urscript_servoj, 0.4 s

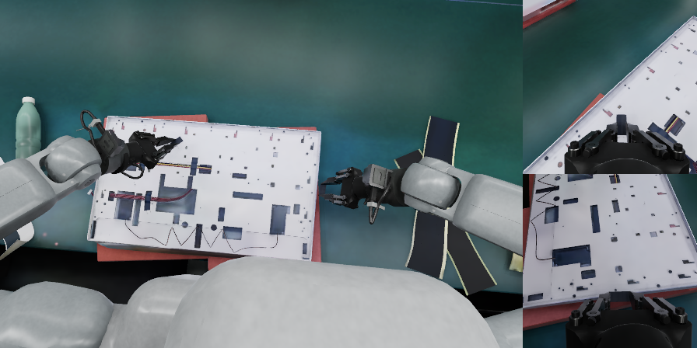R joints 51 21 -121 123 48 -17 -22, 309 -139 118, 7 51 -86, 100 -9 3, 30. L joints 7 -5 59 -116 -56 20 8, 393 245 127, 46 -46 -76, -73 -68 -4, 14. Camera 115 -2 1073, 22 2 -97, 9 -100 0
servoj([0.8845, 0.3613, -2.1128, 2.1383, 0.8313, -0.2938, -0.3780]) # right
rq_move(170) # right
servoj([0.1230, -0.0853, 1.0378, -2.0261, -0.9837, 0.3451, 0.1330]) # left
rq_move(215) # left

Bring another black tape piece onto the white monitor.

servoj([0.7431, 0.5579, -1.9476, 2.1636, 1.0949, -0.3863, -0.1138]) # right
rq_move(255) # right
servoj([0.1024, -0.0367, 1.0257, -1.9004, -0.8843, 0.2478, 0.3660]) # left
rq_move(255) # left
